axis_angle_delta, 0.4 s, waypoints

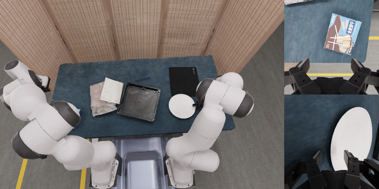R 396 -425 31, 9 62 -78, 11 77 63, 47. L 376 607 264, 0 0 -100, -100 -5 0, 85. Camera -126 -23 1209, 47 1 -88, -1 -100 -2

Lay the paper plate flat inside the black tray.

right position: 0.1 4.1 -0.7; rotation: -0.54 0.55 0.64 0.8; gripper: 4.7
left position: 0.0 0.0 0.0; rotation: 0.82 0.27 0.50 0.1
